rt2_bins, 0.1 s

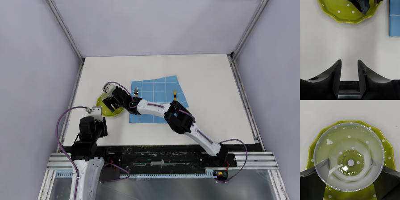R 347 293 67, 50 75 -43, 83 -55 0, 74. L 157 306 120, 77 0 -64, 1 -100 0, 29. Camera -162 26 955, 50 3 -87, 0 -100 -3

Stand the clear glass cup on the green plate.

0 128 128 127 129 128 128 160 128 128 128 128 128 128 170
